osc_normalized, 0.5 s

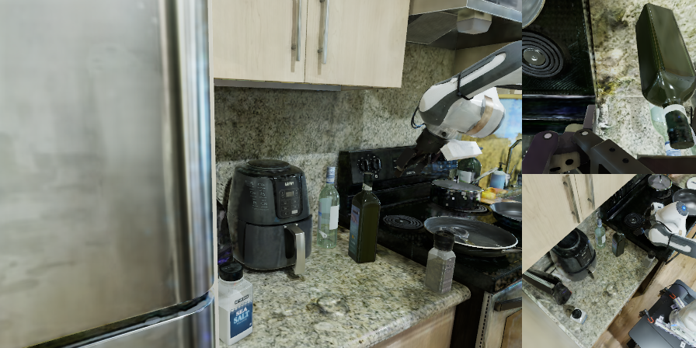R 559 -129 315, 52 4 -85, -10 99 -2, 87. Camera -160 655 522, 91 -37 -21, -37 -93 1

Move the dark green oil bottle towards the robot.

[0.150, 0.269, 0.045, -0.008, -0.041, 0.034, -0.99]
